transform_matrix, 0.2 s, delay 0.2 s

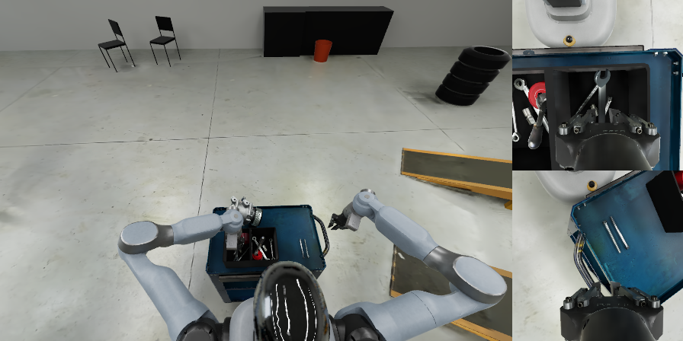R 452 -328 166, 15 19 -97, 46 85 24, 17. L 396 157 66, 0 0 -100, 3 100 0, 23. Camera -44 59 1158, 68 -1 -74, -2 -100 -1
right matrix: -0.874 0.463 0.146 0.452 0.484 0.853 0.195 -0.328 -0.035 0.241 -0.970 0.166; gripper: 0.017
left matrix: -1.000 0.031 -0.002 0.396 0.031 1.000 0.002 0.157 0.002 0.002 -1.000 0.066; gripper: 0.023

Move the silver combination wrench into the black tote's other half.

right gripper: 0.018
left matrix: -1.000 0.030 -0.003 0.397 0.030 1.000 0.003 0.157 0.003 0.003 -1.000 0.056; gripper: 0.000
